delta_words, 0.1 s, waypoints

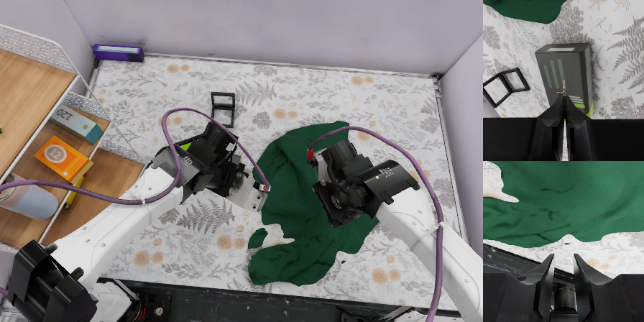R 227 718 162, -6 99 14, 90 -1 43, 20. L -33 711 267, 39 89 22, -41 38 -83, 1. Camera 854, 2 92 39, 100 -2 0

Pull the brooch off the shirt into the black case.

R down 3 away 1 tipaway 0 close 1 L right 6 up 7 away 62 tipaway 8 ccw 6 close 1
